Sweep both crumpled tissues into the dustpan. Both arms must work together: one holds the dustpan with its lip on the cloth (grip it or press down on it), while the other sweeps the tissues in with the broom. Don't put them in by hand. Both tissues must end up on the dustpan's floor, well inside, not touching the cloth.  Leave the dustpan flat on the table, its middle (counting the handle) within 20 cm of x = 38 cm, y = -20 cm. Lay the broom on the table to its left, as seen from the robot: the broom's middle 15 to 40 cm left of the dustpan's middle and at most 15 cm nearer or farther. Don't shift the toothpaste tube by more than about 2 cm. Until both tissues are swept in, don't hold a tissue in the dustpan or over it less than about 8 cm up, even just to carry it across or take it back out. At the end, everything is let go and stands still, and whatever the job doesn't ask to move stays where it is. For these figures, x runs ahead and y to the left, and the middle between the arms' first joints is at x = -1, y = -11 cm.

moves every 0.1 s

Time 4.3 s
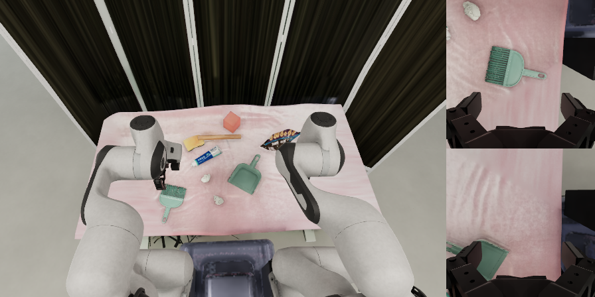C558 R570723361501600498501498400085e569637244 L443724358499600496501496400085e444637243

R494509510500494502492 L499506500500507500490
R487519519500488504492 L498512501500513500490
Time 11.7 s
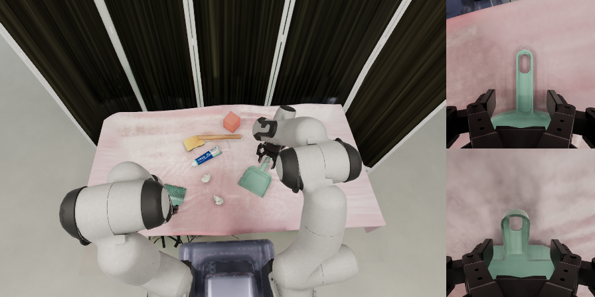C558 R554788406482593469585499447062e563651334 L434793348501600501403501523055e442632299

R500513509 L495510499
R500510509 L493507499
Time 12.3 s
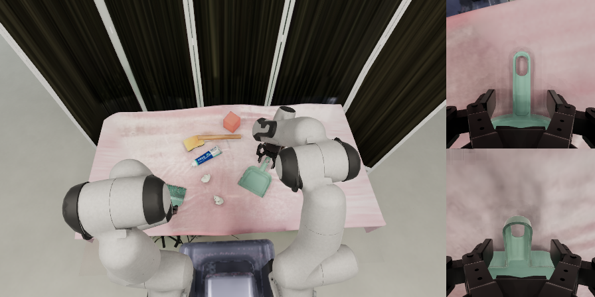C558 R554789407482594470585500448062e563652335 L433794347500600500402500522055e442633302

R500506505 L499503500
R500504503 L499502500
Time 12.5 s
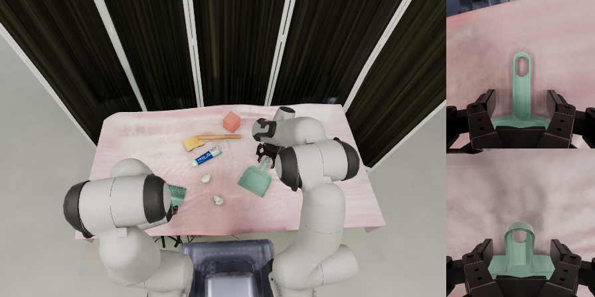C558 R554791408482594471585500448062e563653336 L433795347500600500402500521055e443633302

hold
hold
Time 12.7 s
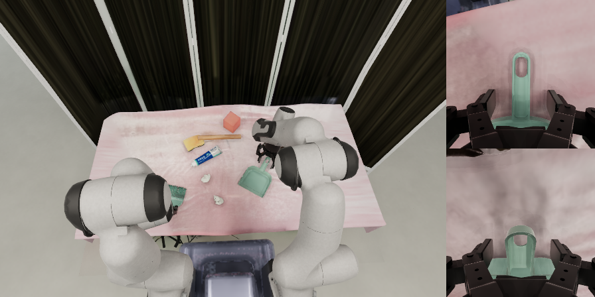C558 R554791408482594471585500448062e563654336 L433795347500600500402500521055e443633303

R500497499
R500497499
R500498498
R500498498
R500498498
R500498498
R500498498
R500498498
R500498498
R500498498
R500498498
R500498498
R500498498
R500498498
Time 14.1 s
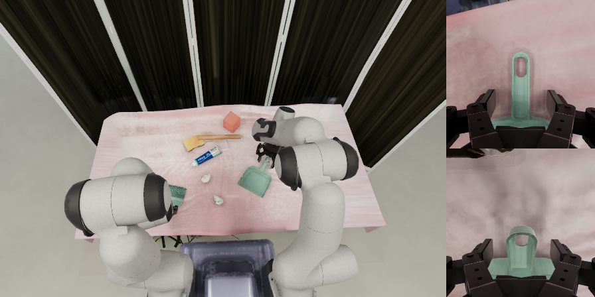C558 R554791408482594471585500448062e563653336 L433795347500600500402500521055e443634303

R500499498
R500499498
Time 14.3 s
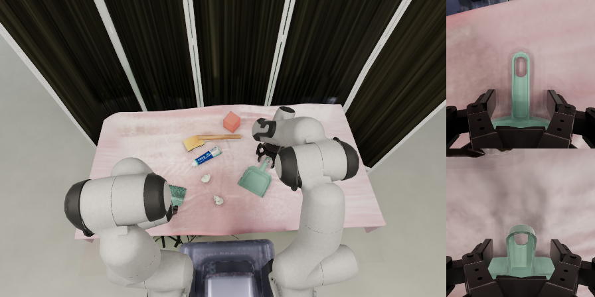C558 R554791408482594471585500448062e563653336 L433795347500600500402500521055e443634303

hold
hold
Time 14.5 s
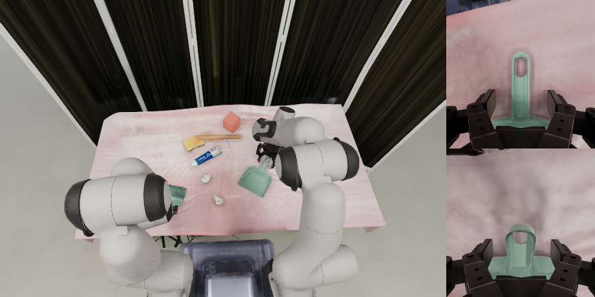C558 R554791408482594471585500448062e563653336 L433795347500600500402500521055e443634303

hold
hold
hold
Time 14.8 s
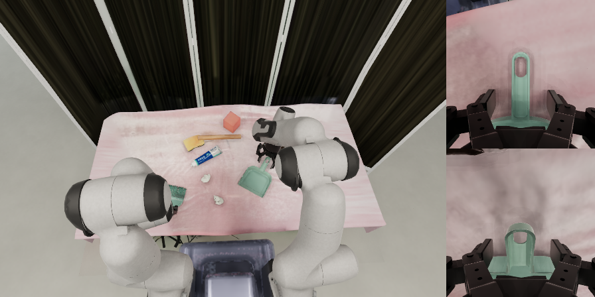C558 R554791408482594471585500448062e563653336 L433795347500600500402500521055e443634303

R500500500500500500460 L500499500500500500460
R500500500500500500460 L500499500500500500460
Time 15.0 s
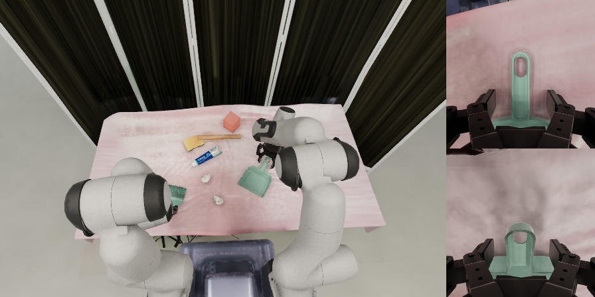C558 R554791408482594471585500448052e563653336 L433795347500600500402500522047e443634303

R500500500500500500461 L500499500500500500460
R500500500500500500476 L500499500500499500473
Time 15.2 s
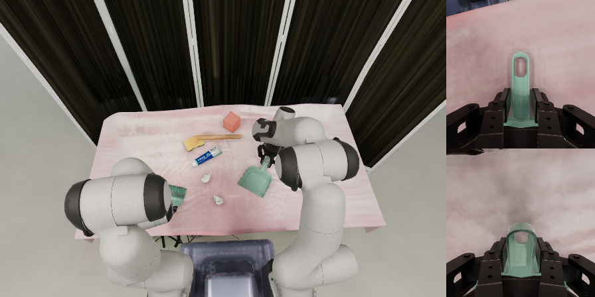C558 R554791408482594471585500448029e563653336 L432795347500600500402500522022e443634303

R500500500500500500490 L500499500500499500489
R500501500500500500493 L500499500500499500494
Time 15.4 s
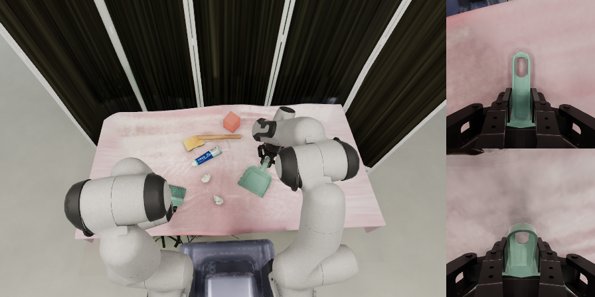C558 R554791408482594471585500448028e563653336 L432795347500600500403500523019e443634303

R500500500500500500493 L501499500500498500494
R500500500500500500493 L501499500500498499494
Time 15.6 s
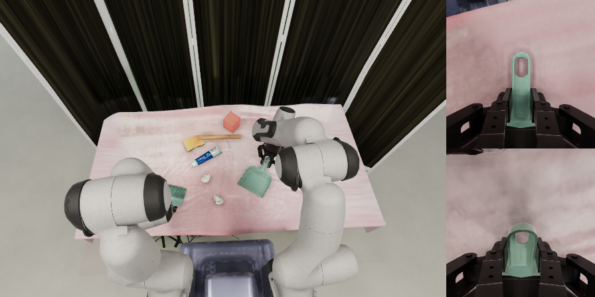C558 R554791408482594471585500448028e563653336 L432795347500600500403500523019e443634303

hold
hold
